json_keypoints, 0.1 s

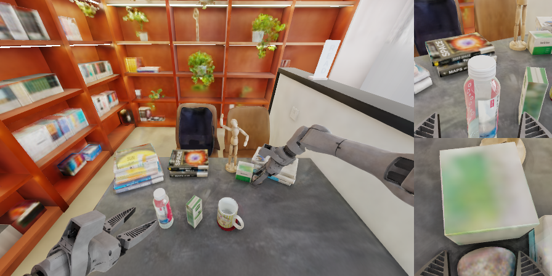R 458 -246 19, 20 37 -91, 88 -47 0, 71. L 157 227 171, 78 -36 -50, -42 -91 0, 85. Base. Camera -113 25 649, 84 -1 -55, 0 -100 0
{"right": {"points": [434.1, -291.2, 128.3, 417.2, -224.9, 19.6, 497.9, -267.8, 19.3]}, "left": {"points": [62.7, 271.3, 230.9, 134.7, 179.8, 170.7, 179.1, 275.2, 170.9]}, "base": [0.0, 0.0, 0.000]}

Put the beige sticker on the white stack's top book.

{"right": {"points": [434.7, -291.5, 128.2, 419.8, -226.2, 19.5, 496.9, -267.1, 19.4]}, "left": {"points": [62.7, 271.4, 230.8, 134.5, 179.6, 170.6, 179.2, 275.8, 170.7]}, "base": [-0.2, -0.2, 0.000]}
